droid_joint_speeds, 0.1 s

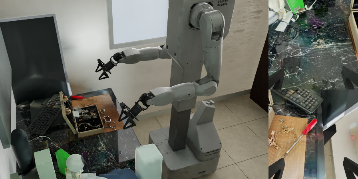R joints 5 -9 1 98 0 -41 -1, 600 -286 194, 79 -8 -61, 1 -99 15, 89. L joints -7 8 1 -97 -1 39 0, 588 296 171, 78 10 -62, 0 -99 -15, 89. Torso joints -123. Base. Camera 946 1528 1304, -28 -78 -56, -94 33 0

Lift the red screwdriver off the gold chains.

[0.00, 0.00, 0.00, 0.00, 0.00, 0.00, 0.00, 0.01, 0.00, 0.00, 0.00, 0.00, 0.00, 0.00, 0.00, 0.01, 0.000, 0.049, 0.002, 0.00]
